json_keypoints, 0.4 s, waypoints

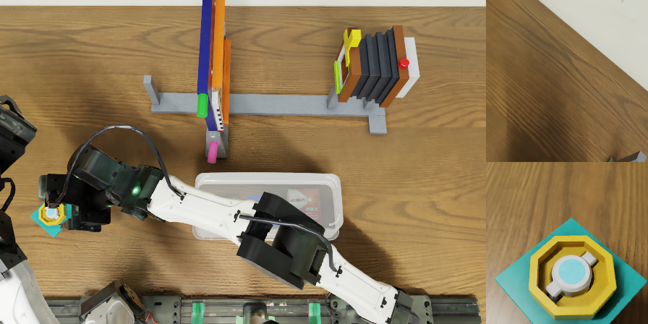R 202 372 105, -9 82 -57, 99 12 1, 73. L 260 384 369, 82 30 -48, 51 -76 39, 80. Camera 22 31 890, 33 -1 -94, 0 -100 1
{"right": {"points": [212.9, 273.5, 172.9, 155.7, 366.2, 104.3, 248.3, 377.4, 105.6]}, "left": {"points": [161.4, 347.9, 426.8, 285.6, 346.2, 388.8, 234.7, 422.5, 349.7]}}

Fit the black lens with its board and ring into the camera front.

{"right": {"points": [211.6, 274.2, 170.4, 154.6, 367.0, 101.5, 247.9, 377.5, 102.5]}, "left": {"points": [177.4, 352.0, 410.3, 301.3, 342.0, 372.0, 255.4, 422.2, 333.4]}}
